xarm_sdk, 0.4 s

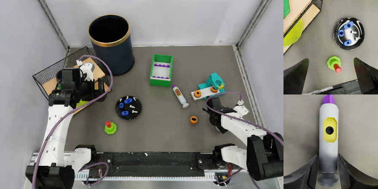R 181 -371 25, 24 -67 -71, -91 -41 8, 37. L 259 266 224, 64 -23 -74, -17 -97 16, 87. Camera -157 31 965, 48 3 -87, 1 -100 -3
right.set_servo_cartesian([180.6, -371.0, 25.1, 173.3, -44.7, -60.8])
right.set_gripper_position(363)
left.set_servo_cartesian([258.9, 266.2, 223.8, 167.6, -41.1, -1.4])
left.set_gripper_position(849)

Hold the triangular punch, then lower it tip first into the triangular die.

right.set_servo_cartesian([182.3, -368.5, 26.3, 171.1, -44.1, -59.0])
right.set_gripper_position(361)
left.set_servo_cartesian([259.0, 266.1, 223.8, 167.6, -41.1, -1.5])
left.set_gripper_position(850)
